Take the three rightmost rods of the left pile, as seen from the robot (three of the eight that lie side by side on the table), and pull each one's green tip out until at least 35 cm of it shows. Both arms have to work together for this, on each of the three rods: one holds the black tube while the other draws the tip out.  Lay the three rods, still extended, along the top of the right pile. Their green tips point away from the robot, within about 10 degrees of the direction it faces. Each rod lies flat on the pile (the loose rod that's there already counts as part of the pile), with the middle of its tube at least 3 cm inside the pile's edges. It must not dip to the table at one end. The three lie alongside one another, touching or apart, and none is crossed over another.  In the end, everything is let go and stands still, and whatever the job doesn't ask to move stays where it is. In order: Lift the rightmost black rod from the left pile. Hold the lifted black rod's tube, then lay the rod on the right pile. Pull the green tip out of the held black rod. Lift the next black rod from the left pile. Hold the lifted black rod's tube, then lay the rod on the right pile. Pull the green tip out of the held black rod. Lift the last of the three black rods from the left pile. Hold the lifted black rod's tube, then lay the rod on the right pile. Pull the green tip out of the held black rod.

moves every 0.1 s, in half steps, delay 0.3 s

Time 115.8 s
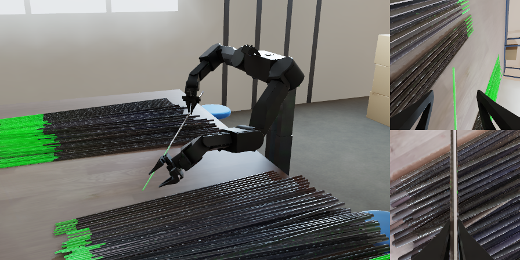C520 R496670785490588454403500522009e537588863 L465669580420559490440421512060e566646627

R428500472497522502492 L506518518491520479500
R434496467494518502492 L504512515492516483500
R434496467494520502492 L505512514492516483483
R427496471497524502492 L505514516490520480483
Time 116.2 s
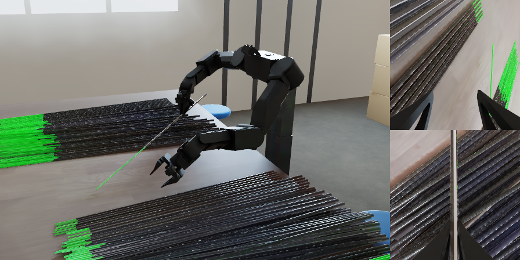C520 R484672781482588456407499537009e533597860 L466672583428569498433430524060e565642624

R433494469495520504492 L504510512491516485490
R433494466495518504492 L503510513491516485500
R430498471497522502492 L507514515488520481500
R433494469495520504492e474550467 L505512514488518484500
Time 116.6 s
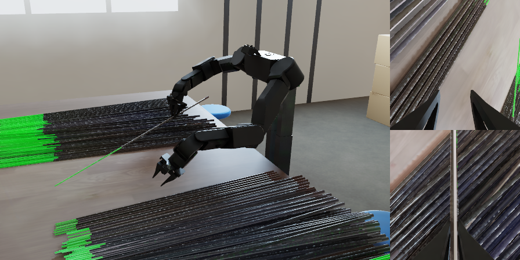C520 R472674777475588459414499551009e528606856 L467674587436577502429439536041e564639623

R434494467495520504492e475550464 L504512512488518484500
R427498471495524504492 L507514515487520483500
R439504474498518501492 L504510512489516486500
R434496470497520502492 L505510514487516487500
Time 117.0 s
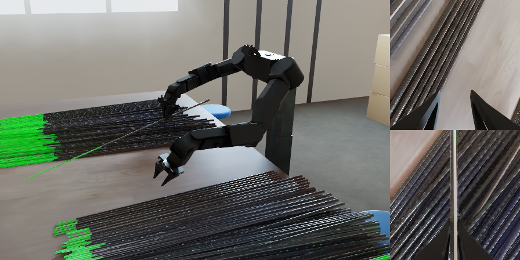C520 R460675773469588463422499563009e522615850 L468676590445583505429450549041e563637622

R428496472497524502492 L507512515483520485500
R437498471497518502492 L503510513486518488500
R438498469497518502492 L504512515486518488500
R429500474498524501492 L505510516483520485500
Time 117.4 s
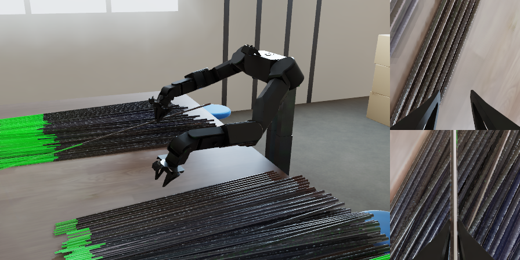C520 R449676769463587468434499575009e517622843 L470679593454589504431462561041e562636621

R438500472498520501492 L502508516486518488500
R439500467498518501492 L501506517484518489500
R432502472498522501492 L502506519481522489500
R435498472498520501492e468518439 L500506520485520491500
